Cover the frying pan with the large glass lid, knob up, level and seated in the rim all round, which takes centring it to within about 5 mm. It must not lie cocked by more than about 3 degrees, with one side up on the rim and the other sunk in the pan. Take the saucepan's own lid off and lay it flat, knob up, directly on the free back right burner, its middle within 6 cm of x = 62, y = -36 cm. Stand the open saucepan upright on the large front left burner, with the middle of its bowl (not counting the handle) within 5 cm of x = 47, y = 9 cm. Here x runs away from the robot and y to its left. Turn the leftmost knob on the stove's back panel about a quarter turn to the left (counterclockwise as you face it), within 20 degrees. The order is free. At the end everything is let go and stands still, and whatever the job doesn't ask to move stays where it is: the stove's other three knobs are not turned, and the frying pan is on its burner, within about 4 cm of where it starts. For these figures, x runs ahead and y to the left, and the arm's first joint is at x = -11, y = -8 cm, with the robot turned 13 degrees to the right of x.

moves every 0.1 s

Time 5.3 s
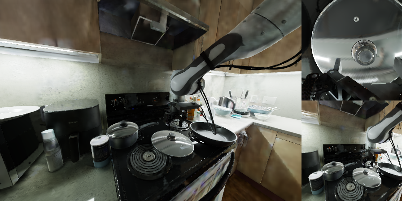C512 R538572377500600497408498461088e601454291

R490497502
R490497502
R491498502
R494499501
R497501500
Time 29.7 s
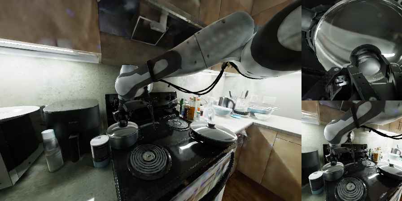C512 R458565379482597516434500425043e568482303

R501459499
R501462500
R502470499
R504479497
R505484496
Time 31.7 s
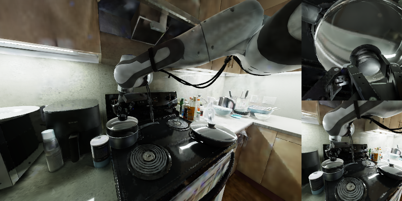C512 R458555379482597516433500425043e569479302

hold
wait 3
R512500508500501500490
R525500516500503500490
R530500519500503499490
R537499522500504499490
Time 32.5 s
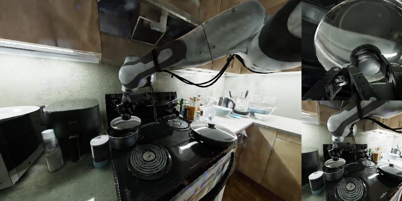C512 R464556383483597517432500427043e572478303

R539499522500504499490
R541499522500504500490
R533499516
R533499516500503500490
R534499516500503499490
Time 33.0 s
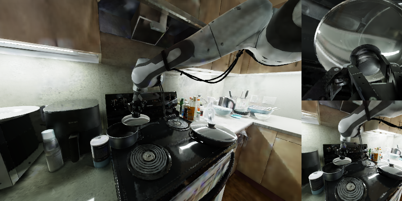C512 R477556392484597517428500430043e578473304

R537499519500503499490
R530499516
R531499517500503500490
R532499518501503500490
R536499521501504500490
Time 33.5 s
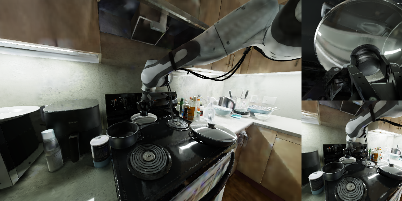C512 R491556400485597518425501433043e583470305

R530498517
R531498517500503500490
R532497518500503500490
R535498521500503500490
R528498518
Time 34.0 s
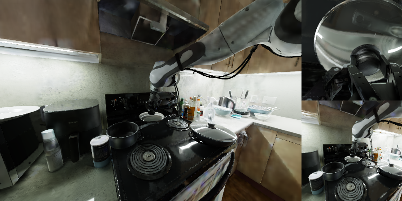C512 R504556408486597519422501437043e588467306

R529499519500503500490
R530499519
R534499522501503500490
R528499518
R529502518501503500490
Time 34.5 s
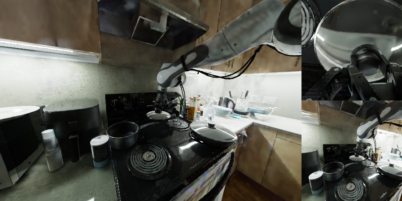C512 R517556417487597520420502440043e592467307

R529505518500503500490
R532507521500503500490
R526506518
R526509520500503500490
R526513521
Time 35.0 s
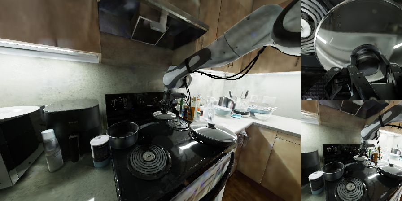C512 R530559423488597520417502444043e595466309

R528517523501503500490
R522516521
R523519523501503500490
R523521525500503500490
R526523528500503500490
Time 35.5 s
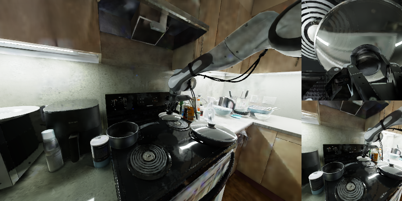C512 R542564429490597521415502447043e598467312

R520520526
R521520528501502500490
R522520529501503500490
R525521532501503500490
R519518529
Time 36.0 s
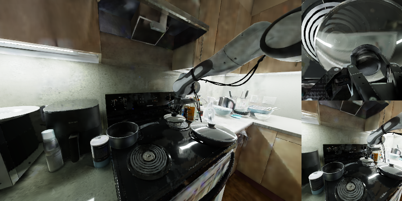C512 R555570436491597521413502451043e600470315

R518518530501502500490
R516518530501502500490
R514518529501502500490
R511517528501502500490
R504518524
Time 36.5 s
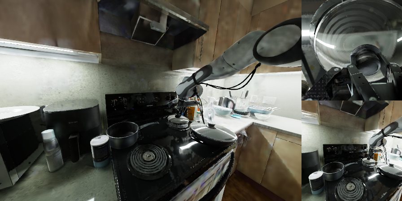C512 R565576441492597522411503455043e602473319

R498518520
R494518517
R493517515
R493514514
R493513514
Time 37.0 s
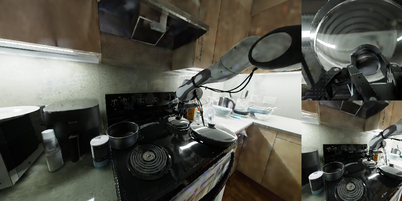C512 R566580443492597522411503455043e602475322

R493512514
R493513513
R493512513
R493510513
R493508513
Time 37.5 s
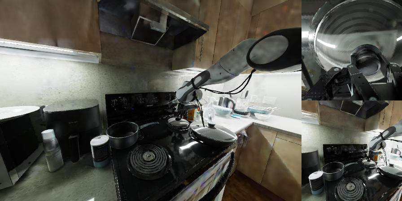C512 R566583443492597522411503455043e601477322

R493506513
R493505513
R493503512
R494502510
R496501506
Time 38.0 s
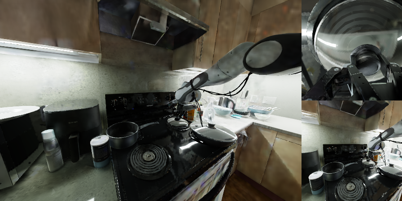C512 R565584446491597523411503455043e601479324

R497501502
R498501499
R499501497
R500501497
R500501497
R500501497
R500501497
R500501497
R500501497
R501501497
R501501497
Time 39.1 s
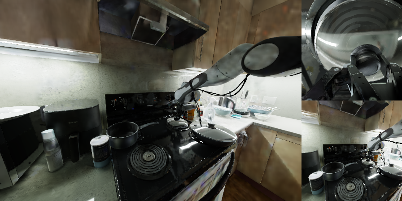C512 R564584447491597523411503455043e600480325

R501501497499500500527
R501501497499500500527
R501501497499500500527
R501500499500500500520
R501498502501500500508
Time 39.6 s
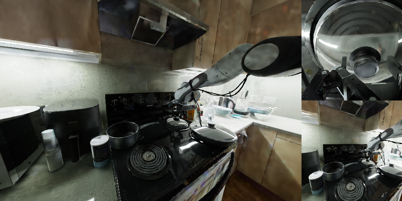C512 R564585446492597521411502454069e600480325

R501497502
R501497502
R501497502
R501497502
R501497502
R501498502
R501498501
R501480498500498500500
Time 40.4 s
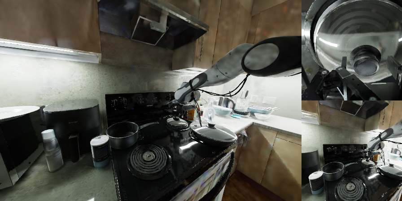C512 R564584446491597522411503454069e600479324

R502462495499495501500
R486451485498493502500
R470446474496492502500
R458458469495492503500
R453473467495493503500
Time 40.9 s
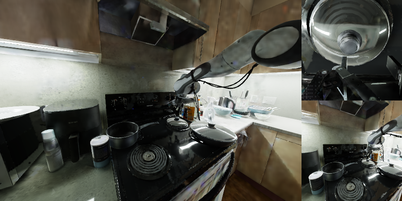C512 R556568442488597521415501447069e601474320

R455487469496494502500
R467497476496496501500
R468500476496497501479
R467498475496497501479
R462496473496497502481
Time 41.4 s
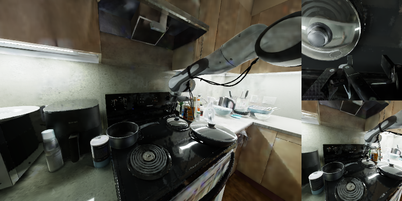C512 R541566434485597518420498440051e598472317

R468496476497498501500
R467496475497498501500
R465496474496498501500
R462497472496498502500
R469497477496499501500
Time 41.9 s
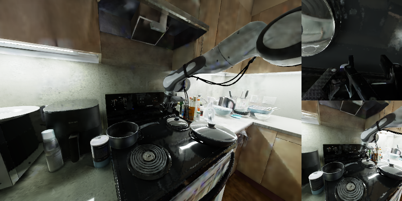C512 R527566427482597515424496435049e594472315

R467498477496499501500
R465499477496499501500
R460499476496498501500
R466499480496499501500
R464500481496499501500
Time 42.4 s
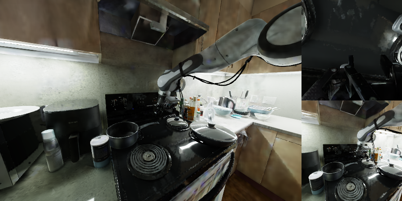C512 R515565418480597512428494431049e591472313

R463501482496499501500
R458502481496498502500
R463504486497499501500
R461505487497499501500
R459506486497499501500
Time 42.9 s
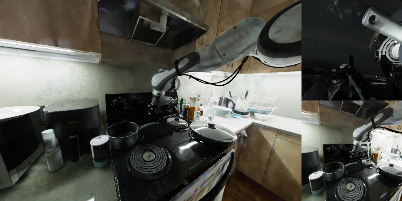C512 R502565411478597510432492427049e588473312

R455507484496498501500
R462506488496499501500
R460506488496499501500
R460506488497499501500
R459506487497499501500
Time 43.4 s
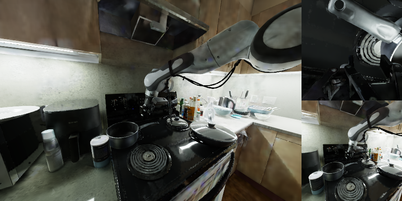C512 R489566404476597506437489423049e583477312

R461506487497499501500
R466505490497499501500
R472505493497499500500
R477505496
R480505497497500500500
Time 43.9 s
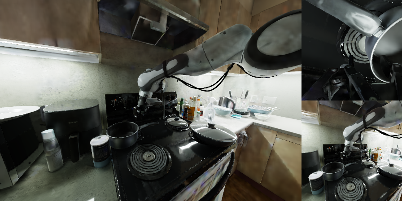C512 R479566399475597504440487421049e579480313

R482505498
R484504498
R485504499
R486504498498501500500
R486504498
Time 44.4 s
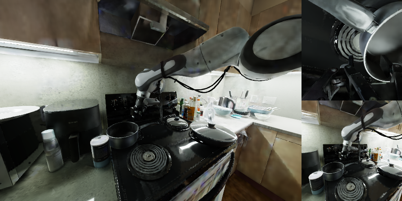C512 R475566397474597503442487420049e577482313

R488505499
R491505500
R493504501
R495504502498502499500
R495504502498502499500
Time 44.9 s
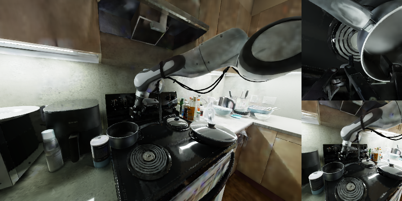C512 R473566397474596502442486420049e576483313

R495504502498502499500
R495503502
R496502503
R497501502
R499499502
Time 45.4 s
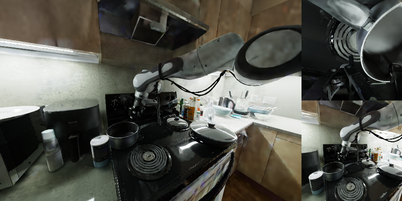C512 R472568397474597501441485421049e575486314

hold
R501498500
R502499499
R502500499
R502500498
R502500498
R502500498
R502500498
R502500498
R499513500501500501500
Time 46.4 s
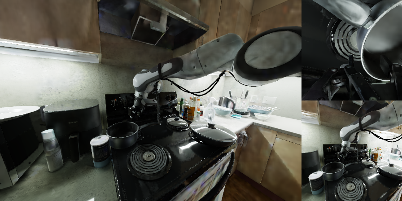C512 R472568397474597501441485421049e575487315

R496526502501501501500
R494534503
R492538504
R492533505
R492526505
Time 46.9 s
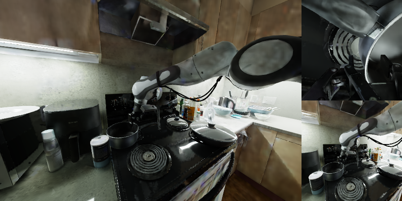C512 R471578397475597501440485421049e573490316

R494515506
R495506506
R495501507
R495499507
R495499507
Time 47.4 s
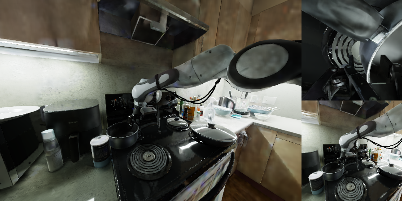C512 R470581397475597501440485421049e573492316

R496499507
R496500506502500502460
R497501505501500501460
R498503503501500501460
R499502502500500500469
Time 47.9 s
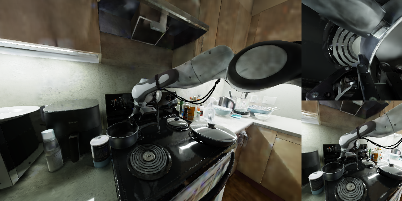C512 R469581398473596502440485421014e573492316

R500502501500500500484
R500501500500500500491
R500501500500500500491
R500501499500500500491
R501501499
R501501499
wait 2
R501493499
R501486499
R501476499
R501466499
R500466499
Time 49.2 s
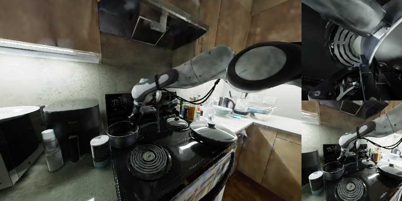C512 R469580399473596503440486421010e572492316

R500469497
R501473496
R502477495
R503479494
R503479494
